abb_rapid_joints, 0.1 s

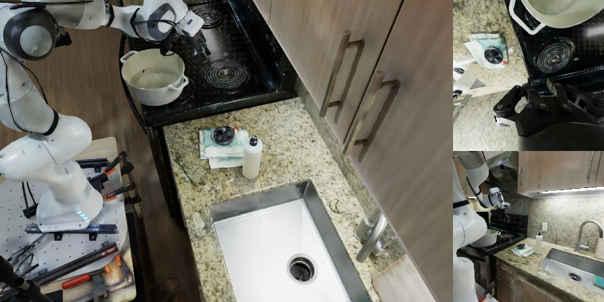R joints -68 -12 100 -123 -8 146 55, 550 320 266, 43 -3 -90, 23 97 8, 46. Camera 312 -738 1149, 17 57 -80, 96 -28 0
MoveAbsJ [-67.6,-11.6,99.5,-122.6,-8.2,146.3,55.4], vmax, fine, tool0;
g_MoveTo 45.5;

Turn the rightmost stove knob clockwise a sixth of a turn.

MoveAbsJ [-82.3,-15.5,111.5,-116.4,-2.7,149.3,46.4], vmax, fine, tool0;
